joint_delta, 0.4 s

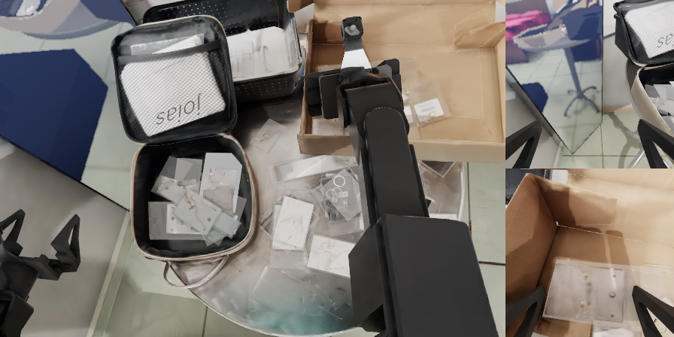R joints -68 17 79 -24 -75 7 30, 729 -233 131, 65 16 -74, 25 -97 1, 94. L joints -4 -5 2 104 4 1 -32, 443 239 117, 93 3 -38, 3 -100 -1, 99. Camera 378 -206 750, 28 16 -95, 14 -98 -13

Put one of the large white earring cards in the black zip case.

R506501500499500499487501
